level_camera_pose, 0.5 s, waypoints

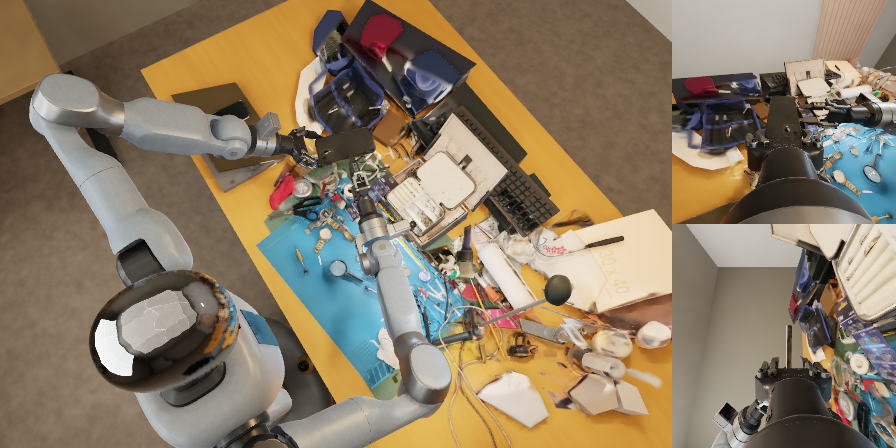R 41 1180 630, -28 0 96, 0 100 0, 46. L -27 1181 665, 76 62 22, 28 0 -96, 82. Camera 1352, 0 94 35, 100 0 0
R510795408472500596500600500046 L493795416576562522528500404082

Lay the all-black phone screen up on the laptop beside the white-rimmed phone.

R509795413472500596501600500046 L493795416576562522528500404041
